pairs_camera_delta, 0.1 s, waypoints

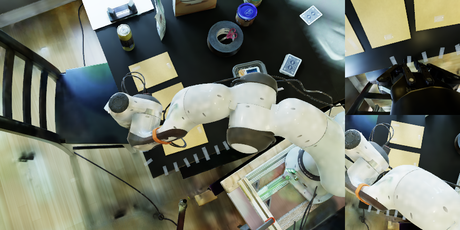R -162 46 1400, 3 25 97, 17 95 -25, 30. Camera 1383, -1 -25 -97

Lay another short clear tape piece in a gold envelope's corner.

position x=-3 y=+0 z=+5 rotation rx=-0.2 ry=-0.6 rz=+0.1 grip=+1
